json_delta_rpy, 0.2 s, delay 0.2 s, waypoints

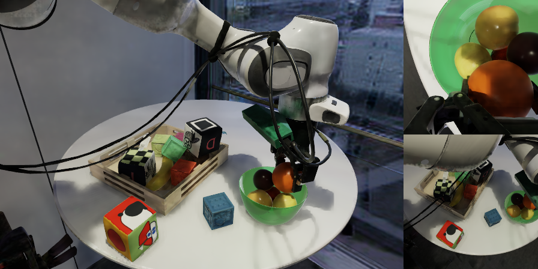R 692 -257 89, 0 0 -100, 46 89 0, 69. Camera 184 -486 492, 62 62 -48, 71 -70 0

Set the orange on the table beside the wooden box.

{"arm": {"position": {"x": -0.8, "y": 0.0, "z": -0.2}, "rotation": {"roll": 0.2, "pitch": 0.2, "yaw": -0.4}, "grip": 0.33}}
